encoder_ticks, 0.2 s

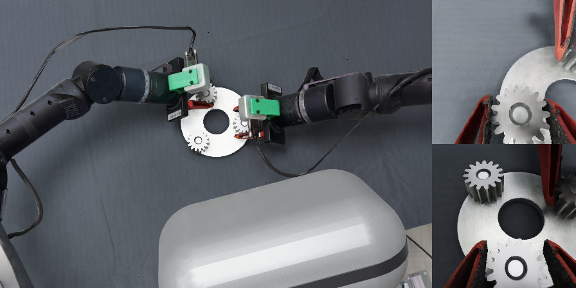R joints 4 135 -63 -37 -28 -1, 358 -62 31, 18 76 -62, 98 -22 1, 42. L joints -14 157 -97 -19 40 62, 432 -12 29, -12 -77 -63, -99 15 0, 42. Camera 156 44 1018, 18 -5 -98, -26 -96 0
2094,3582,1330,1628,1730,2033,42,1889,3837,942,1830,2504,2749,42

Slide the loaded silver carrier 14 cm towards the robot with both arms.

2084,3575,1347,1595,1725,2063,30,1894,3827,970,1852,2497,2726,30
